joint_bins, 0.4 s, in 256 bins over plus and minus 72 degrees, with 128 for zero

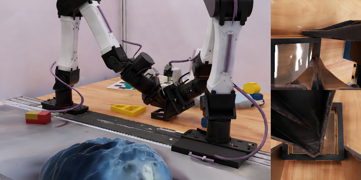R joints 37 79 18 10 -44 -39, 143 -75 19, -6 82 -56, 100 6 -1, 69. L joints -76 96 36 18 -32 -88, 147 -64 43, 65 -48 -59, 14 -68 72, 0. Camera -823 -605 365, 80 56 -23, 58 -82 0

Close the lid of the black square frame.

128 128 128 128 127 127 196 128 129 128 128 129 128 0
